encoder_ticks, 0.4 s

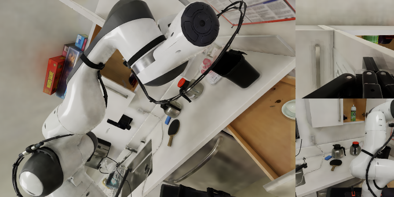R joints -7 24 -50 -99 98 79 -118, 615 -293 490, 73 67 -13, -68 74 -1, 0. Camera 139 -569 599, 61 75 -24, 23 -46 -86
1965,2321,1479,922,3159,2943,711,0

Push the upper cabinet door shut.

2128,2011,1483,653,3026,3184,670,0
